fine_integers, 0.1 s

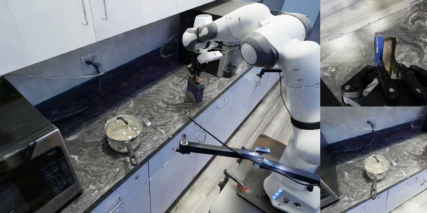R 610 -259 149, 0 0 -100, 38 93 0, 23. Camera 57 716 798, 51 -60 -62, -76 -65 0
60987,-25855,14899,-6034,-30796,64,2298

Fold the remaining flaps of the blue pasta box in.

60970,-25997,16801,-5744,-30889,-30,2263
